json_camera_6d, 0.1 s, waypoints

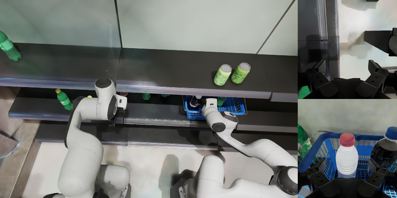R 364 -15 1266, -5 -52 85, 100 -3 4, 85. L -202 109 1047, -3 55 84, -4 84 -55, 85. Camera 1250, 2 -54 -84
{"right": {"position": [0.364, -0.015, 1.266], "rotation": [-0.009, -0.854, -0.520, 0.999, -0.034, 0.039], "gripper": 0.085}, "left": {"position": [-0.202, 0.109, 1.047], "rotation": [0.999, 0.047, 0.000, -0.039, 0.836, -0.548], "gripper": 0.085}}

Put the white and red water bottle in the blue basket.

{"right": {"position": [0.364, -0.005, 1.253], "rotation": [-0.003, -0.851, -0.526, 0.998, -0.031, 0.045], "gripper": 0.085}, "left": {"position": [-0.202, 0.109, 1.047], "rotation": [0.999, 0.047, 0.000, -0.039, 0.836, -0.548], "gripper": 0.085}}
